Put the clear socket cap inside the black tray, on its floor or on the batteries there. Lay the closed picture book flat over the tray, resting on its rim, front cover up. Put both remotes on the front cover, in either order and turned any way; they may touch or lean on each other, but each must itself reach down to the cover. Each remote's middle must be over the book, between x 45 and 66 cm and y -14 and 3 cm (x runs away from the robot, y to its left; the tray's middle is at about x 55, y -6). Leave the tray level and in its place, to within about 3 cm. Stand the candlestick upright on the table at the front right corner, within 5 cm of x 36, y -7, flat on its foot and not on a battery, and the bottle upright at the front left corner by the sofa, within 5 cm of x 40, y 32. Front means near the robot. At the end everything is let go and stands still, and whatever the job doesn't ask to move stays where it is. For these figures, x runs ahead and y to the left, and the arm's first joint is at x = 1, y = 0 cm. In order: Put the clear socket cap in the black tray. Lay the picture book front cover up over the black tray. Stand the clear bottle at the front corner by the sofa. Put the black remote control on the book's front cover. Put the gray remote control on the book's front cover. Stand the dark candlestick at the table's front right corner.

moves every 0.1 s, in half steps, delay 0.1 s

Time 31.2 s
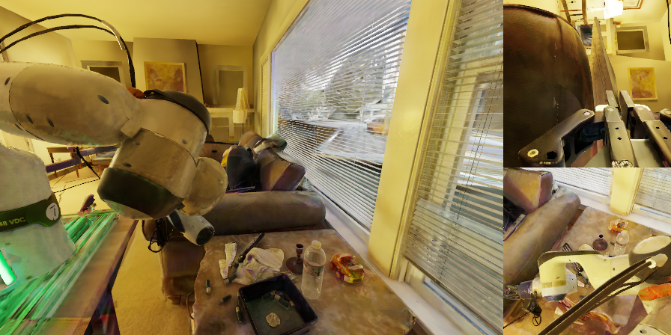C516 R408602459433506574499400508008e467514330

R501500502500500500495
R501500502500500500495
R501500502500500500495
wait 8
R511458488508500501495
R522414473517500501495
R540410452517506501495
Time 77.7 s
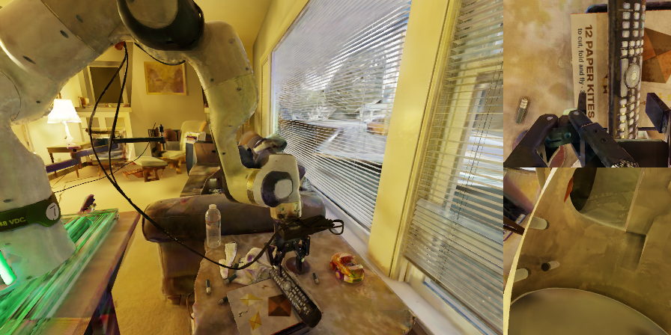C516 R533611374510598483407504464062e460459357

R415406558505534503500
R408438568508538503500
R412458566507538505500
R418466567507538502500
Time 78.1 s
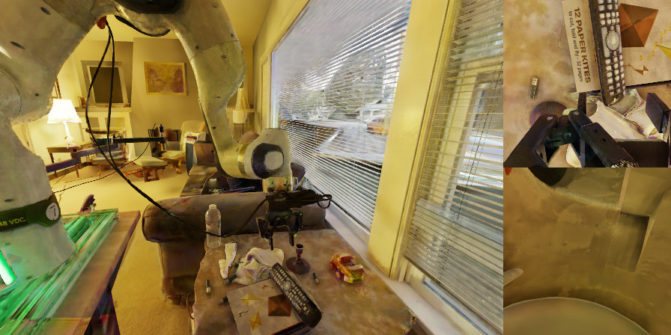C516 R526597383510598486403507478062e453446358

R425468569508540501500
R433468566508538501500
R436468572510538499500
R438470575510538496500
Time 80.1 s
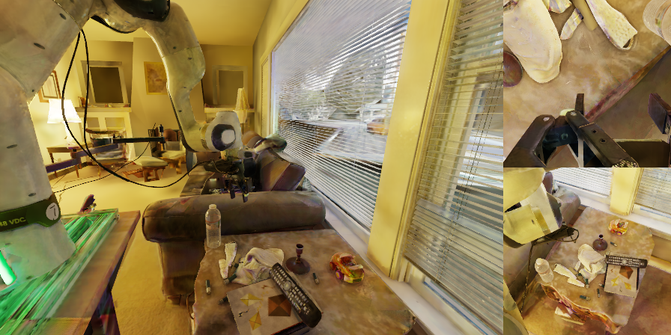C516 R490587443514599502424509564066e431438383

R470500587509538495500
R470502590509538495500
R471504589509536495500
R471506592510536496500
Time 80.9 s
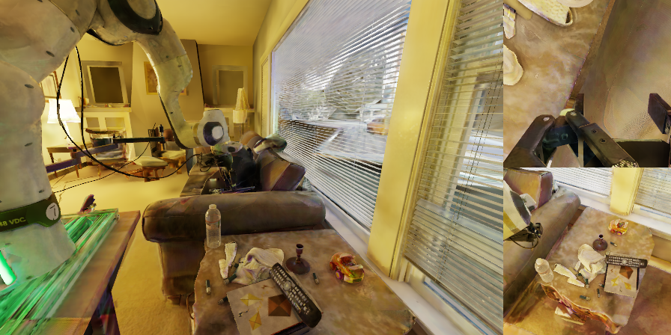C516 R480585468521598507452504588067e419443395

R470516587507538496500
R469518586501530489500
R469522586495522483500
R467522584492516478500
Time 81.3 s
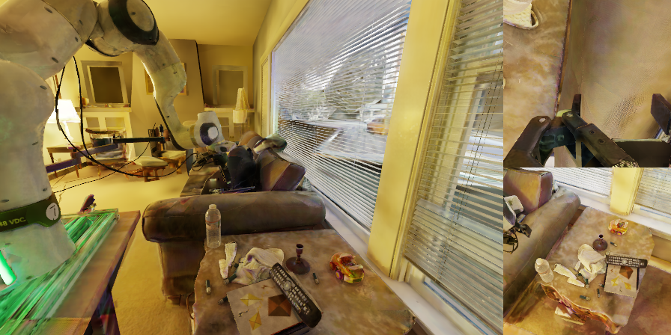C516 R475586481526596509467500594071e412448402

R466526588489512472500
R470528590487508467500
R476528588487504464500
R477530589486502462500
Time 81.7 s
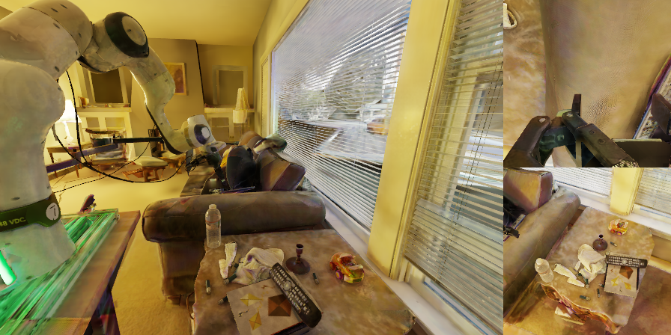C516 R469588493538592505473506596071e400456410

R477530589486502459500
R480530587487502461500
R488522569489502470500e463598530
R490520559490502474500e477592523
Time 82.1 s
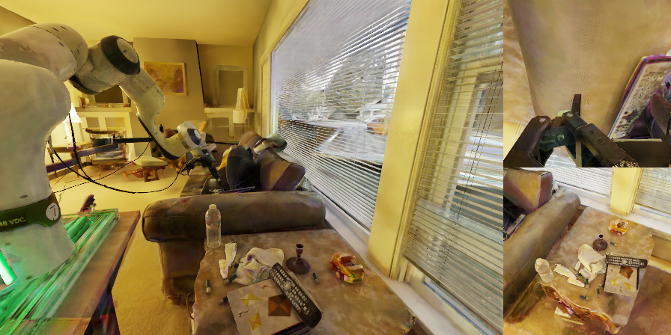C516 R463592504553585501475514596071e389469416

R497516551490502477500
R497510545492504478500
R493508541491502481500
R489508536493502483500
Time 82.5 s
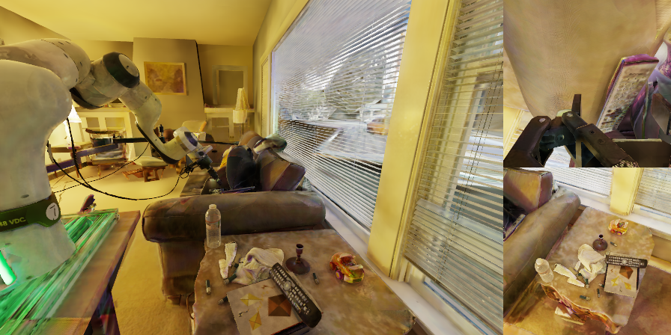C516 R462595511560580499477519595071e387479419

R489508530491502484500
R490506525492502485500
R490506522492502485500
R490504522494502487500
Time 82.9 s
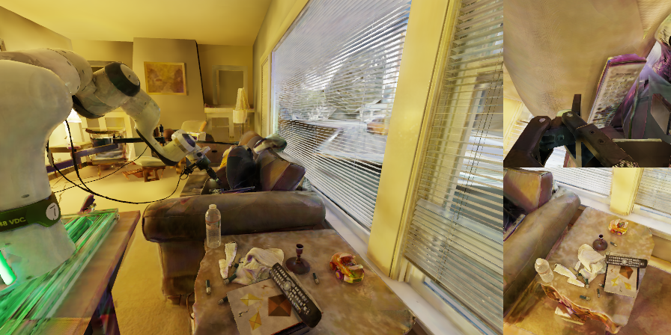C516 R461596515565576497479522595071e386485419

R489504521492502488500
R491502514494502490500
R491500508493502492500
R493500504495502494500
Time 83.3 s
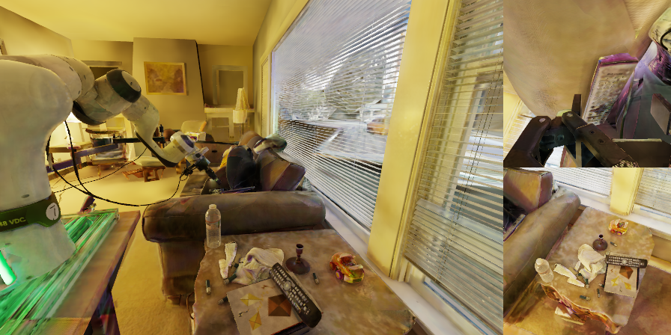C516 R461597517567574497480523595071e386490420

R494498500496502495500
R494496500495502497500
R493496498495502497500
R493498498
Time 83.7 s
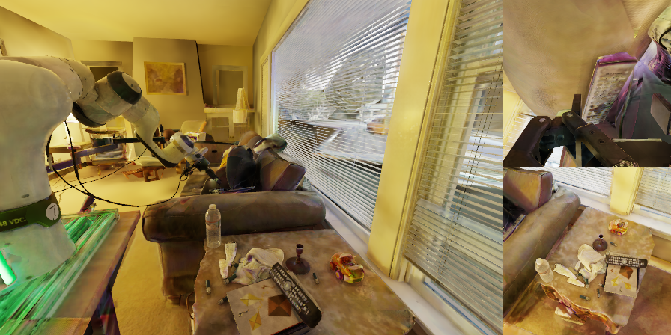C516 R461597517568573496480524595071e386491420

R494500500
hold
hold
hold
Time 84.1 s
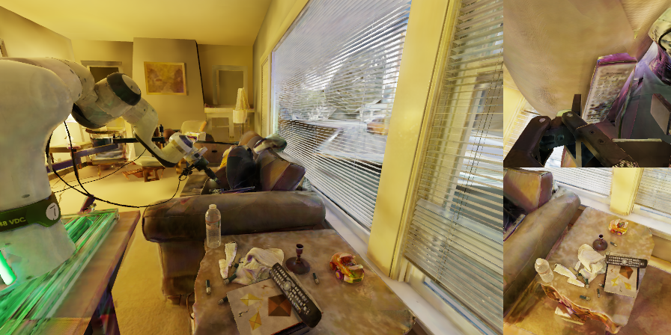C516 R460597518569572494481526595071e386493420

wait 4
R510524499
R519542497
R526556499
R523548502
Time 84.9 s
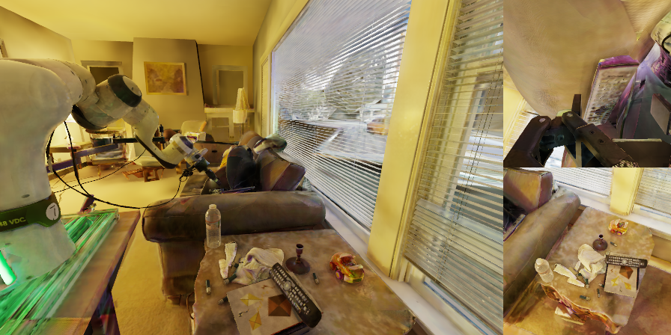C516 R461599517569572494481526595071e387494420

R524542506
R522534507
R521528508
R521526508
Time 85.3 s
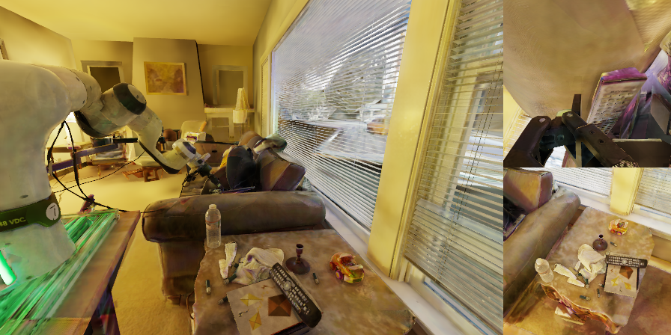C516 R465605516570571494482527595071e390500419

R518524508
R517522507
R515520505
R514520504
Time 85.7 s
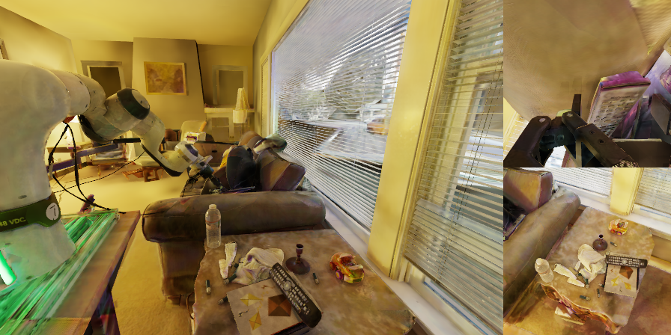C516 R467608516570571494482526595071e392504419

R511516504
R508512503e526512496
R504508505e521506497
R504504505
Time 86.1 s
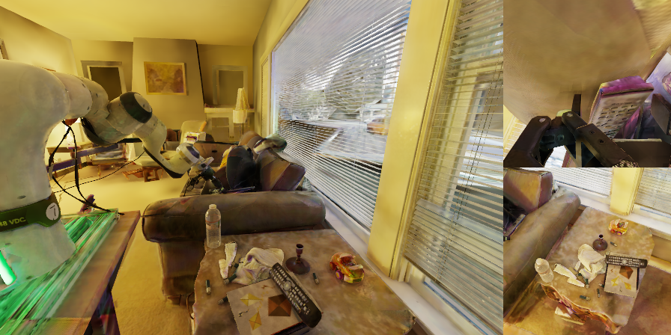C516 R468610516570572494482526595071e394506418

R504500505
R504498505
hold
hold
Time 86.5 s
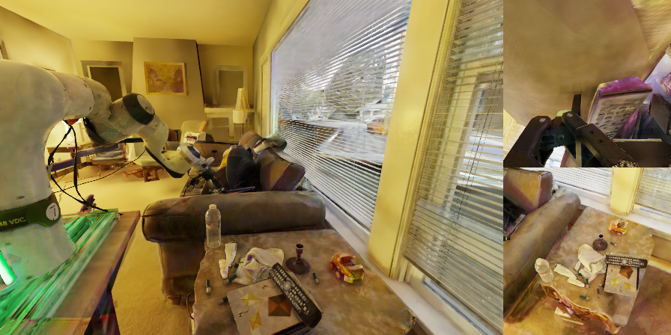C516 R469610517569572494481526595071e396507418

hold
hold
hold
hold
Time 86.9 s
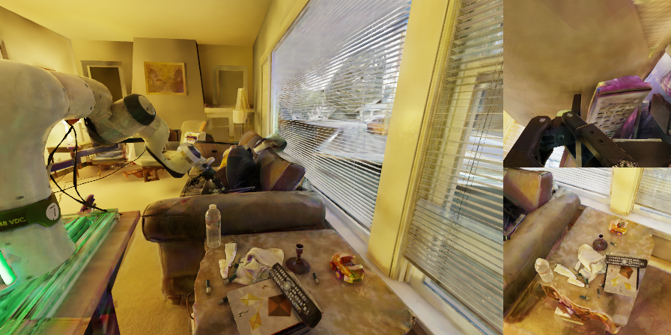C516 R469610517569572494481526595071e397507418

R499500498500500500460
R499500498500500500460
R499500498500502500460
R502500496500502500460
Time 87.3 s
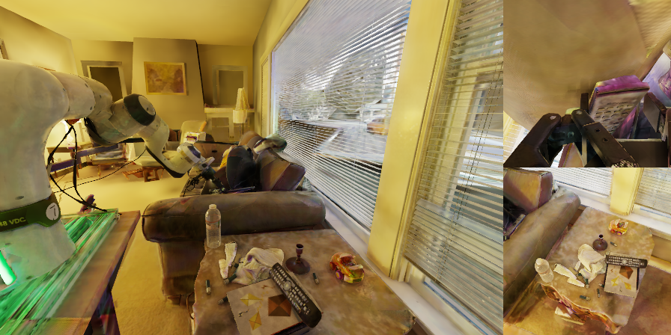C516 R469610517569572495481526595055e397507418

R502504496500500500460
R503504497500500500460
R503504497501500502460
R503504497
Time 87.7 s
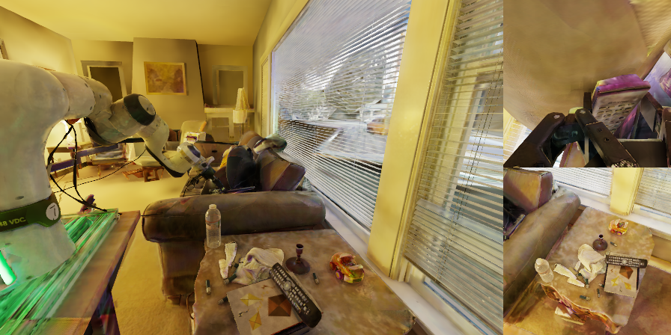C516 R469610517569572494481526595053e397507418

R503504497
R503504497
R503504497
R503504497
R503504497
R502504496
R502504496
R502504496
R502504496
R502504496
R502504496
R499476490
R495446483
R498420462500506500490
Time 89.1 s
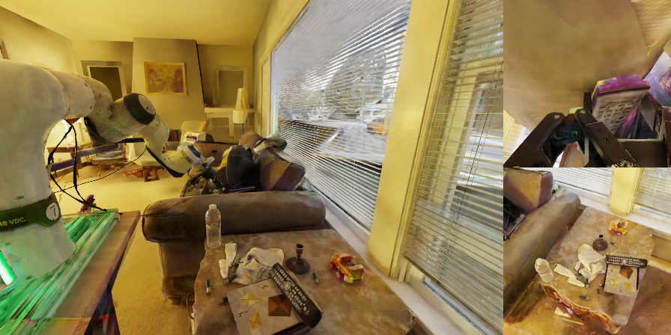C516 R469610517569573495480525595053e396505418

R499396445502510499490
R505398424503518497490
R513410406505524496490
R523424392505526496490
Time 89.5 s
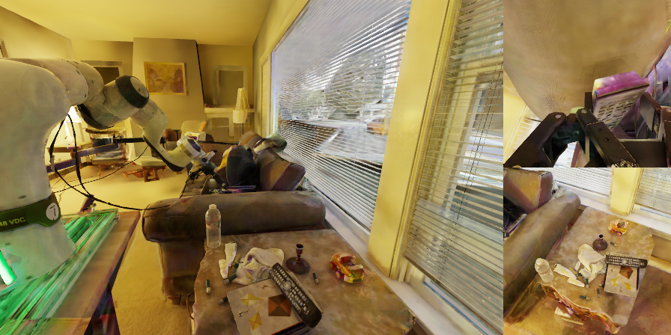C516 R470601512568573493485524596050e392492420

R522442409505522496460
R523448411506522498460
R521448415506522498460
R517446413509522498490
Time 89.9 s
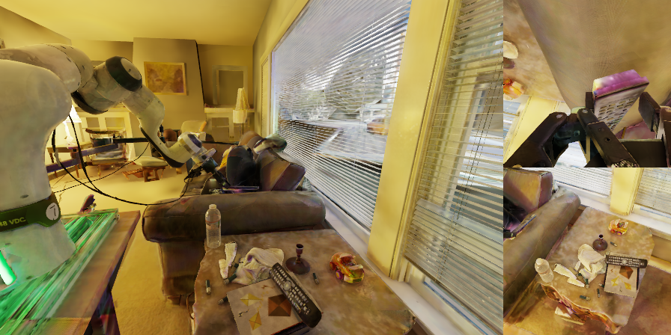C516 R474595498567573485497523597049e388480419

R509452434507518499490
R507454432507518499490
R509456428510520499490
R515456420510524499490
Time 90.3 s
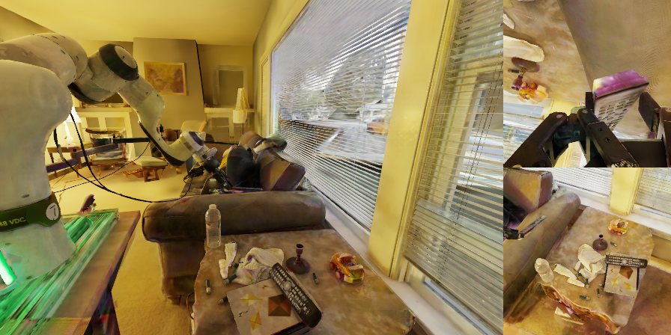C516 R478592486566573479508521597049e387473417

R511460437510518499490
R510464435510520499490
R510466433511522501490
R515468423511524501490e498446480
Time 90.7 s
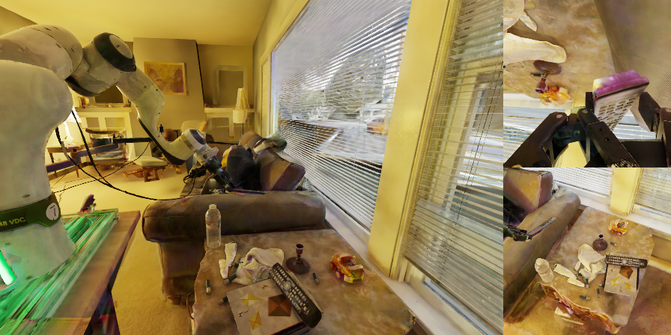C516 R482589474564573474518518597049e387467416

R510470441511520501490
R513474438511520501490
R516476436511522501490
R521480426511524501490
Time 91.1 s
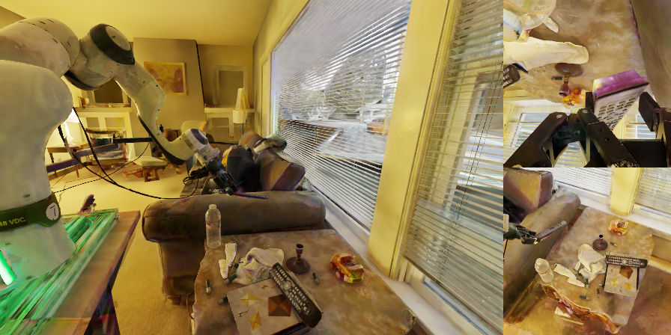C516 R485588462561573469529516594049e387463414

R515480444511520501490
R517482443511520501490
R518484442514522501490
R522484431514524501490
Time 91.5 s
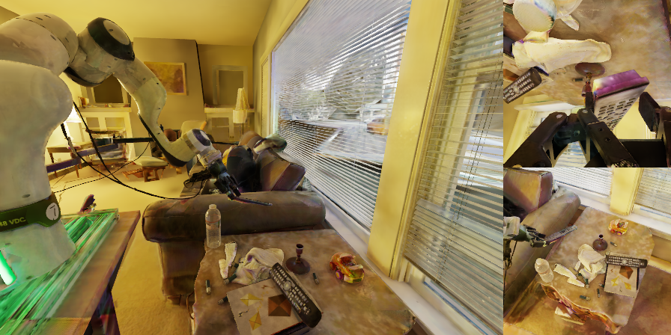C516 R488589450558573464539514591049e388460413

R521484448511520501490
R521484445511522501490
R521484442514522501490
R524486434514526501490
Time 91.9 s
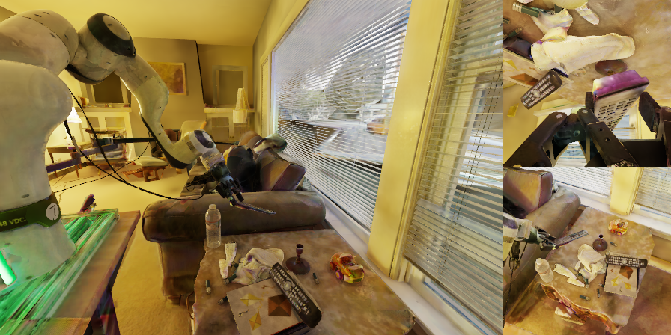C516 R491589439554574460548511587049e390458412

R520484450513520499490
R521486448513520499490
R521488445513522499490
R523490435514526501490
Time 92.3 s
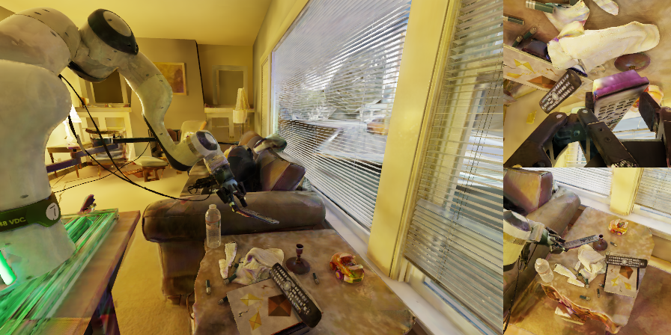C516 R495590427550575457557509582049e393457411

R520490450513520499490
R523492451513522499490
R524492445514522498490
R524496436514526498490
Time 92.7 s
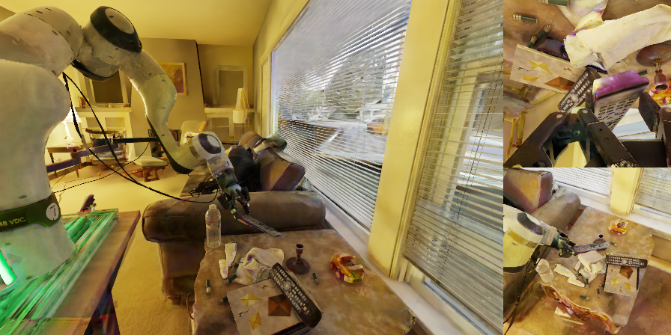C516 R497591415545576454566506575049e397456411

R522494452513520499490
R523496451513522499490
R523498448514522498490
R524502439514526498490
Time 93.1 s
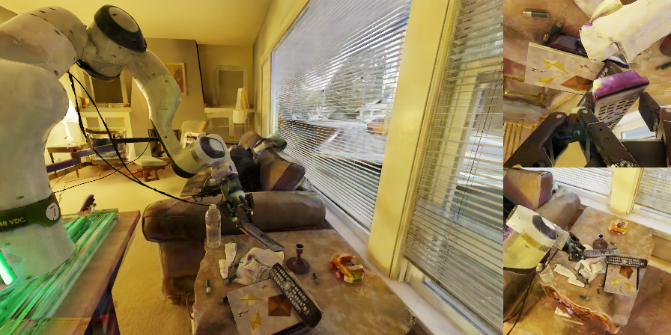C516 R500593404540577451574504567049e401456410

R521500455513520499490
R522502452511522498490
R523508451514522498490
R524514442514524498490
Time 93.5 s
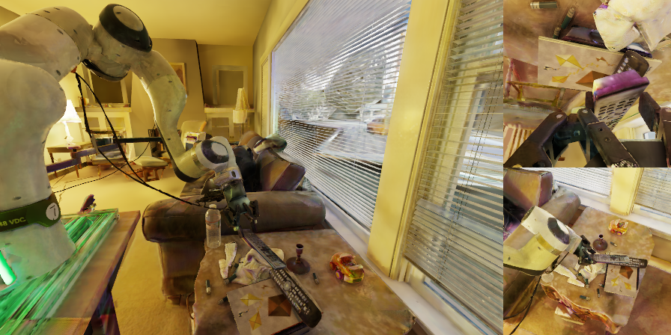C516 R502595392535579449581502559049e407456409

R523510456511520498490
R524514452511522498490
R526520451513524497490
R527526442513526497490
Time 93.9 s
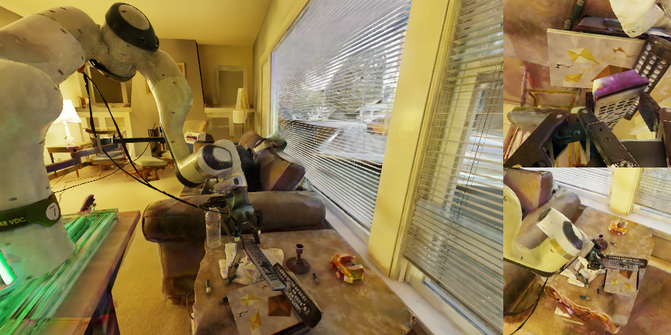C516 R504598381529580448587501550049e413456407

R526522456512520495490
R526540466509516495490
R526558478509512495490
R524572482506510495490
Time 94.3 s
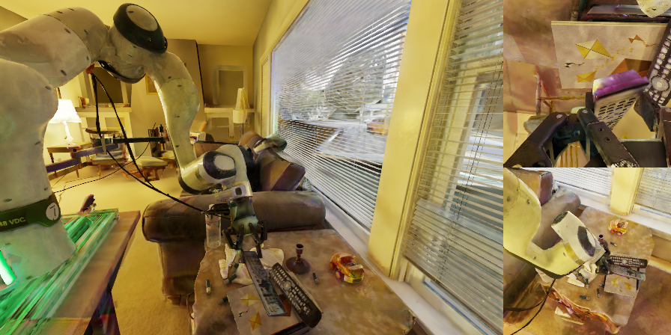C516 R505603371523582448592499540049e420458405

R529564491505508493490
R533562501503506495490
R535556512503502495490
R534550521503500495490
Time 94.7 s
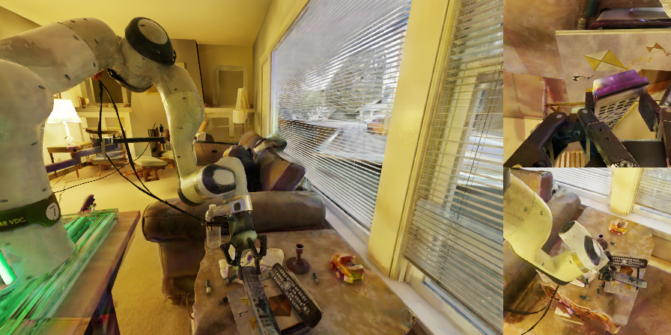C516 R504612367521583448593499537049e425465406

R533544522503500495490
R531538521503500495490
R531532521503502495490
R531528518503502495490
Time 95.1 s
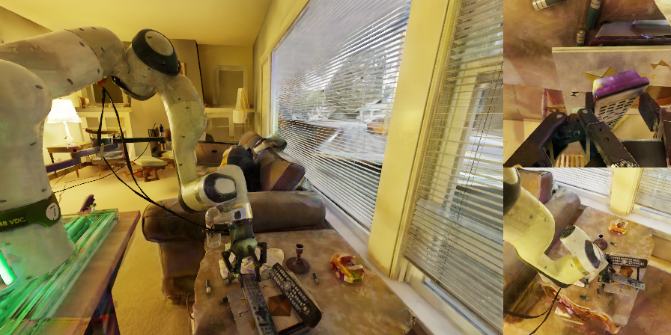C516 R504618367521583448593499537049e427470407

R531524518503502495490
R530524519503500495490
R530524519505500496490
R527522519505500496490
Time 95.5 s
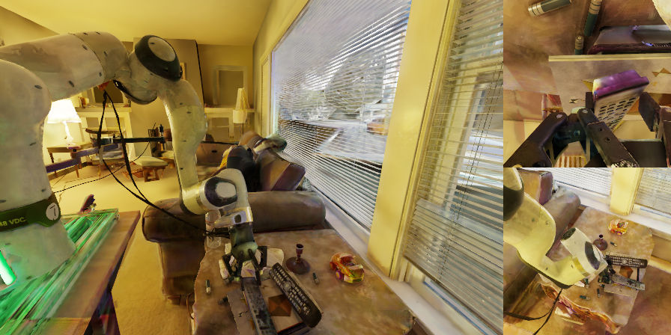C516 R504621367521582448593499536049e427473407

R527518519505500496490
R529512518505500496490
R527510519505500496490
R528508520506500495490
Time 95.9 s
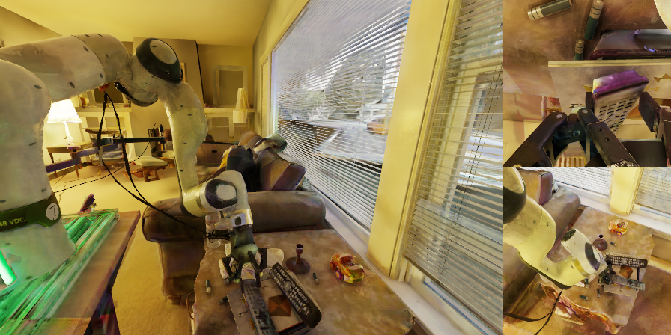C516 R504623367521582448593499537049e428474407

R527508519506500495490
R526506517
R516506512
R509504508
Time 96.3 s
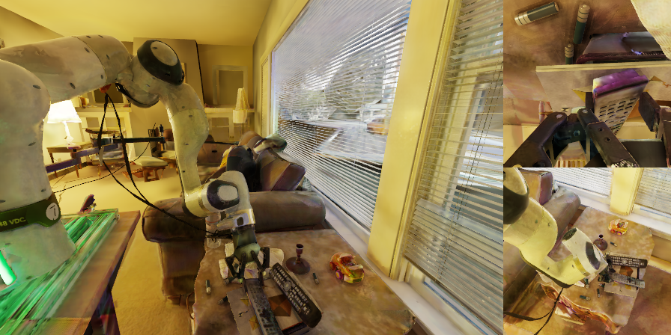C516 R507623369523583449593497536049e429475407

R504502505
R501502504
hold
hold
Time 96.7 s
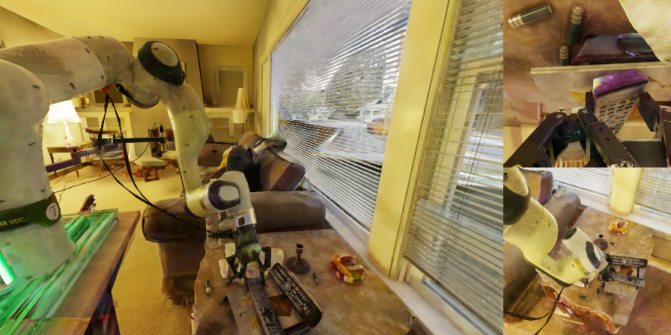C516 R508623369523583450593496536049e429476407

R498502501498498501518
R498502501498498501518
R498502501498498501518
R497500497498500501512
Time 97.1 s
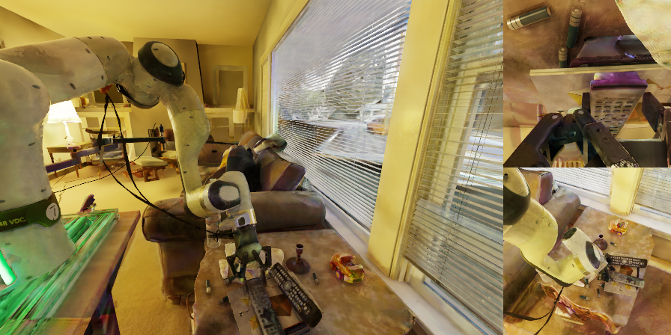C516 R508624370523583450593496536060e429476407

R498494491
R498492491
R499492493
R499492493
R498492494
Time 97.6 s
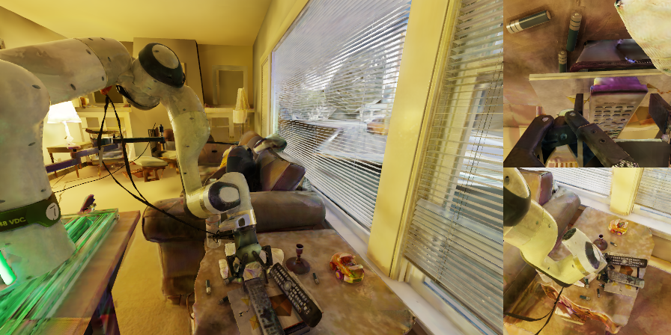C516 R508625370523583450593496537067e429477407

R496492495
R495494497
R495494497
R494448505
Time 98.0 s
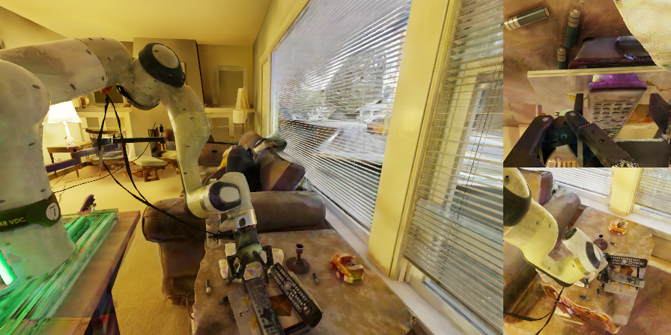C516 R509624370524583450593496537067e429476407

R493402514
R505382530502492506500
R511380546506484510500
R520408554510474518500
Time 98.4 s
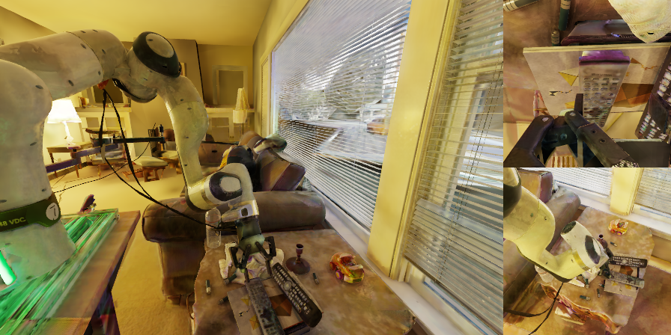C516 R511614372525583450592496539067e427470406

R532434552511464522500
R545458551514458525500
R553474555515456527500
R564484564517454525495
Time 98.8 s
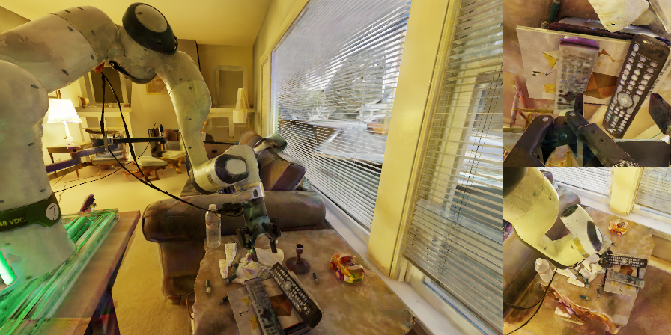C516 R516604379524588459584502554067e430458399

R572488570518454524495
R573492572517454522494
R572496573515454524500
R572500573515452524500
